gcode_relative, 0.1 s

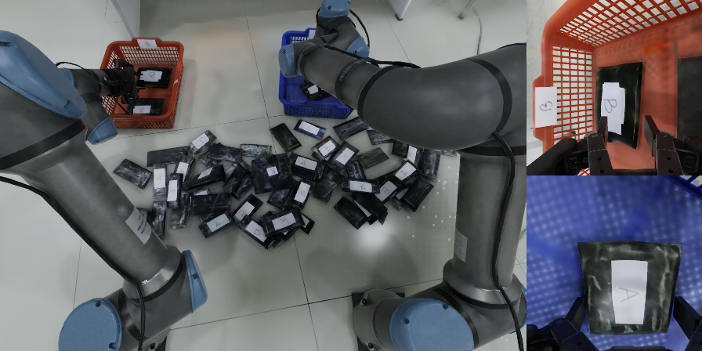R 743 -186 13, 0 0 -100, -90 -43 0, 88. L 737 428 63, 70 -22 -69, -70 0 -71, 40. Camera 73 -1 753, 41 0 -91, 0 -100 0

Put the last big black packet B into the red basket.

T2 G91 G1 X-3.7 Y-3.5 Z23.6 A0.4 B-0.1 C0.3 S39.8
